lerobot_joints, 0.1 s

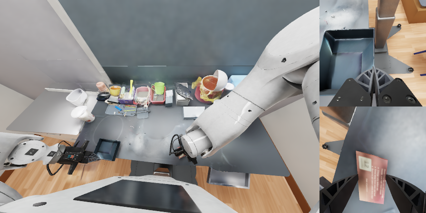R joints 6 -73 -68 -127 60 37 -11, 167 -138 30, -1 1 -100, 90 44 0, 54. L joints 122 20 -40 -106 -12 -29 -6, 84 372 56, -3 -49 -87, -100 7 -1, 2. Camera 91 -18 630, 53 8 -84, 7 -100 -5
{"right_j1.pos": 5.8, "right_j2.pos": -72.6, "right_j3.pos": -67.8, "right_j4.pos": -127.0, "right_j5.pos": 59.7, "right_j6.pos": 36.5, "right_j7.pos": -10.8, "right_grip.pos": 61, "left_j1.pos": 121.8, "left_j2.pos": 20.0, "left_j3.pos": -40.3, "left_j4.pos": -106.0, "left_j5.pos": -11.8, "left_j6.pos": -29.5, "left_j7.pos": -6.3, "left_grip.pos": 3}

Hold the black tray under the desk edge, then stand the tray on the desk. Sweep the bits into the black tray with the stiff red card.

{"right_j1.pos": 7.7, "right_j2.pos": -79.3, "right_j3.pos": -72.4, "right_j4.pos": -129.1, "right_j5.pos": 49.8, "right_j6.pos": 34.8, "right_j7.pos": -8.4, "right_grip.pos": 57, "left_j1.pos": 122.0, "left_j2.pos": 20.6, "left_j3.pos": -35.7, "left_j4.pos": -111.4, "left_j5.pos": -9.6, "left_j6.pos": -25.9, "left_j7.pos": -0.6, "left_grip.pos": 0}
